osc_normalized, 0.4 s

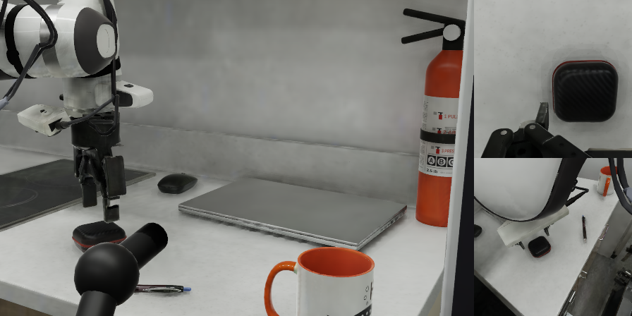R 529 203 53, 0 0 -100, 41 91 0, 83. Camera -117 -449 350, 83 51 -23, 52 -85 0

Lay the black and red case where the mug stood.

[-0.033, -0.011, -0.176, 0.005, -0.006, 0.012, -0.99]
